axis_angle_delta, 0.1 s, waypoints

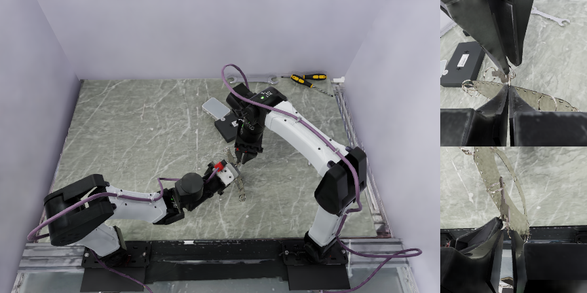R 244 -78 187, 10 11 -99, -17 -98 -12, 10. L 225 -53 163, 65 -76 -8, -75 -62 -25, 1. Camera -178 11 957, 52 -3 -86, -2 -100 2

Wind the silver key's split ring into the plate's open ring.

right position: 0.1 0.1 0.0; rotation: 0.74 0.67 0.04 0.6; gripper: 1.0
left position: 0.0 0.0 0.3; rotation: -0.86 -0.46 0.22 1.4; gripper: 0.0
